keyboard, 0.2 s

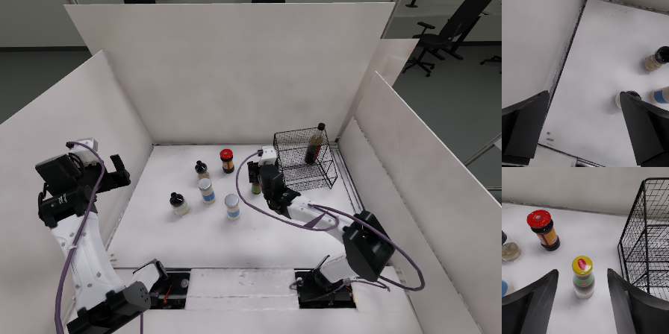R 33 621 509, -18 19 96, 98 -1 19, 63. L -466 512 381, -25 46 85, 96 0 28, 92. Camera 850, -1 77 63, 100 1 0

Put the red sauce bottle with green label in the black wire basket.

R> f1 z2
